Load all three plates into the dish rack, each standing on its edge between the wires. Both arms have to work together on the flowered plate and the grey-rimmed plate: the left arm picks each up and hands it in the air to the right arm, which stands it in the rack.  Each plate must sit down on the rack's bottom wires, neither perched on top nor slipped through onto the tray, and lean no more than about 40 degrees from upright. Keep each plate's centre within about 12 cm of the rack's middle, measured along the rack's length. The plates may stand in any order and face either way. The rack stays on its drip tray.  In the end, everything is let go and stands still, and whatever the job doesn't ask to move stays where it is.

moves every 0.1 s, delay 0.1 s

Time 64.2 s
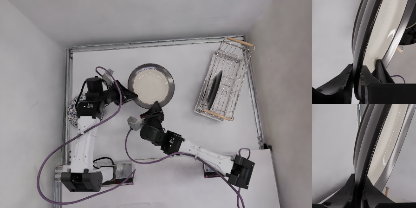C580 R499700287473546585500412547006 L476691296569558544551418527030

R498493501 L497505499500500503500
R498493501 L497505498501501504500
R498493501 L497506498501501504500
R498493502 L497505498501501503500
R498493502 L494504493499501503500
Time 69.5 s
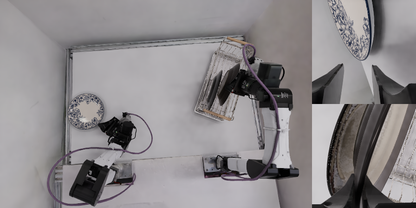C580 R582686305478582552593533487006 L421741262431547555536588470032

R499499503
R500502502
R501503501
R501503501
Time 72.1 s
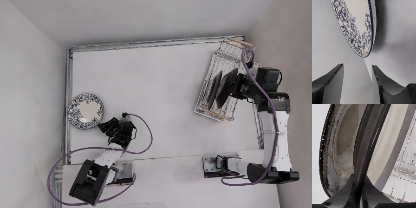C580 R582691301477583550593535485006 L421741262430547554535588469032

R500496490504500499495
R499496492504500499495
R499497492504500499495
R498497491504500499495
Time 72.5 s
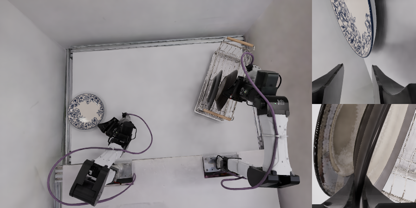C580 R582693299477583550593535485006 L421741262430547554535588469032

R498495493504500499495
R498496494504500500495
R498498495505500500495
R497501494504499500495
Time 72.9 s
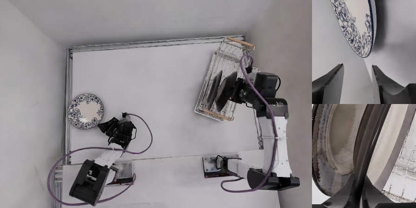C580 R582695297477583551593535485006 L421741262430547554535588470032

R498501493504500500495
R498501494503500499495
R498501494503500499495
R498500494503500499495
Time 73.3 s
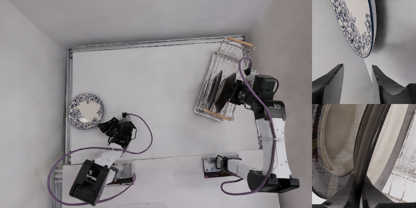C580 R581697297476583551592535486006 L421741262430547554535588470032

R498501495503500499495
R499502495
R499505496
R499507496
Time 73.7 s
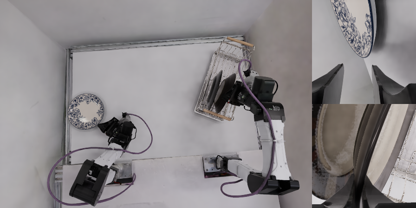C580 R581697296476582552592536486006 L421741262430547554535588470032

R499510497
R499512498
R499515498
R500500500500500500495
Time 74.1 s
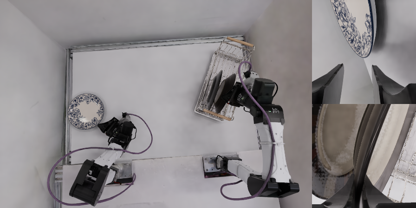C580 R581697296476580555593536488006 L421741262430547554535588470032

hold
hold
hold
R500500500500500500526 L500502501501500499500
R500500500500500500526 L500505502
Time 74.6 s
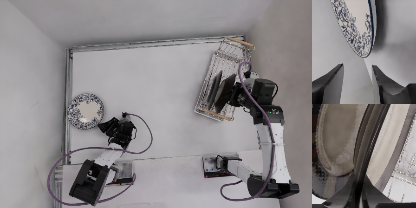C580 R581697296476580555593536488019 L421741262430546555535589470032

R500498494498500500523 L499510502
R501498485495499500500 L499515502
R503491477494499500500 L498515503
R504485470493499500500 L497513505502501499500
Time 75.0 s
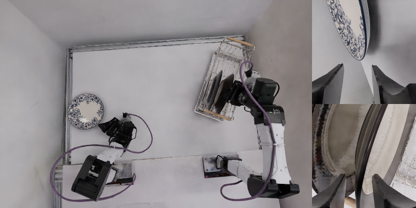C580 R582694296476579556593536488031 L421746262431547554535588468032

R504481469495499501500 L493510510504501499500
R503478470496499501500 L489508514504501499500
R502483475498499501500 L486508517503500499500
R500488480 L485506520503501499500
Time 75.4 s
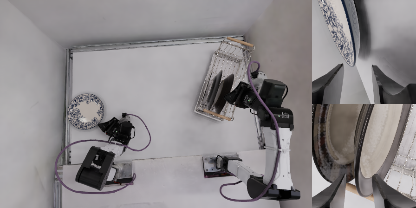C580 R584687293477579557592536488031 L418750263430547554535588468032

R499497483497499500500 L485506520503501499500
R498501484496499500500 L486505520503502499500
R498502486496499500500 L489503519504502499492
R498502486497499500500 L491500518504502499492
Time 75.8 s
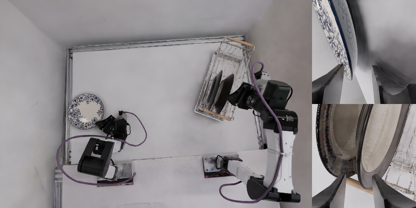C580 R584686292477579557592536488031 L412753266429547553535588468029

R498502487497499500500 L494499516503502498495
R498502487497499500500 L496498514503501499500
R498502488497499500500 L498497512503501499500
R498503491 L500497511503501499500
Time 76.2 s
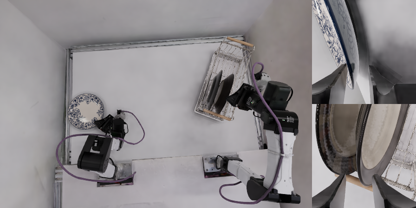C580 R584685289477579556593536488031 L411754267430547553534588467024

R499504495 L500497511503500498500
R499504498 L500497510503500498500
R499504499 L500497510503500498500
R499504500 L500498509503500499500
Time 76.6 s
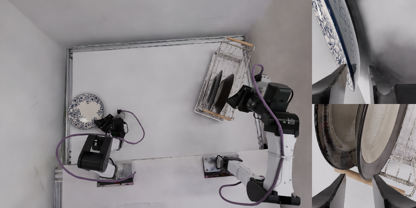C580 R584686288477580555593536488031 L411753269430547554535588468024

R499503500 L500498505
R499503500 L500499503
R499503501
R499502501
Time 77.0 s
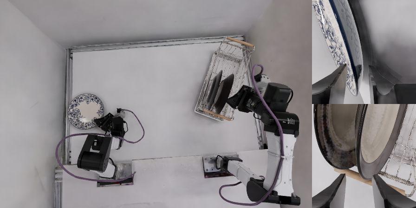C580 R584686288477580555593536487031 L411753270431547555536588469024

hold
hold
hold
L500499499500500500476
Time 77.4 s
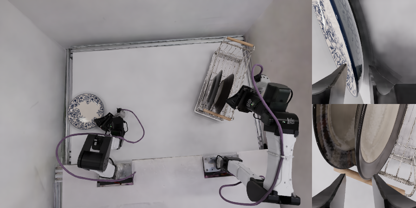C580 R584686288477580555593536487031 L411753270431547555536588470024

L500499499500500500476
L500499499500500500486
L499496499
L499496499
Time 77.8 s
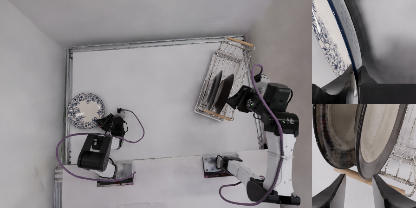C580 R584686288477580555593536487031 L411754270432548555536588468005

L499497499
R500500502503497498511 L499493496498500501496
R499499503506494495511 L499489492494500502496
R495498501510488490508 L504478492493504502496
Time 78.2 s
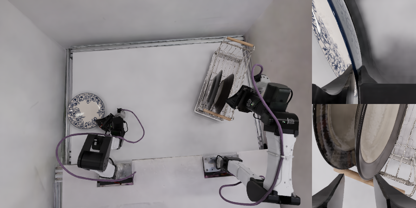C580 R584687289476580555593534490042 L411753269432550554536586465005

R491493498515483486500 L509467494494507502496
R487489495519479483500 L519459499498513502496
R488485494522478482500 L528458500498519502496
R489485494522478481500 L537464498496525502496
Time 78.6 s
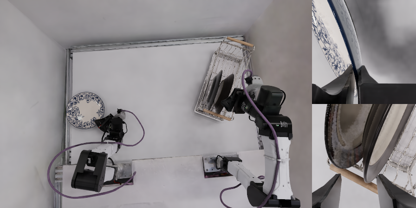C580 R579687286474576559596525511042 L415742270437550560534587463005

R489488495522478480500 L542469497494529502496
R489489496521478480500 L545472497494531503496
R489489496521478480500 L547474497495533503496
R489488497522478481500 L549475498496533503496
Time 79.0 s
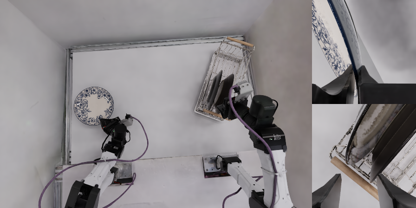C580 R573686283469570565593506537042 L428732270458551575522586453005

R489488496522478481500 L550475499497534502496
R489488496522478481500 L552473500498534502496
R488487496522478481500 L554469502499535501496
R488487496523478481500 L557462505501535499496
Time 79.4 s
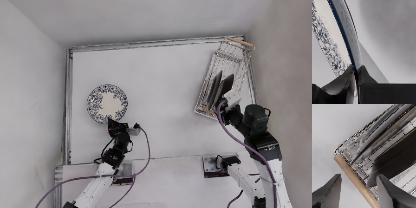C580 R568685279463564568580485558042 L442727268483555582504583445005

R487488496523478481500 L560454509503536497496
R488487496523479482500 L563447511505536495496
R487487497523479482500 L565444510506537494496
R487487497522479482500 L567444508507538493496
